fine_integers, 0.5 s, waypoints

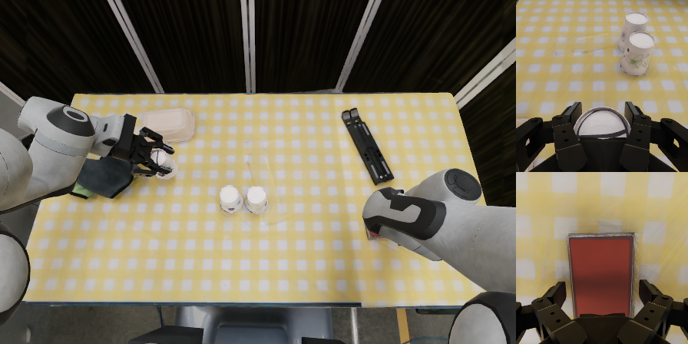R 430 -384 30, 0 0 -100, -99 -14 0, 85. L 540 267 125, 3 -70 -71, -100 -5 1, 51. Camera 224 -20 867, 37 4 -93, 7 -100 -1
43028,-38424,3046,23704,-20593,-73,8489,53956,26740,12503,18103,-17189,7360,5075

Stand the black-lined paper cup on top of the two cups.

43234,-38656,2367,23694,-20601,-73,8500,52840,22366,14753,18069,-17205,7402,5063
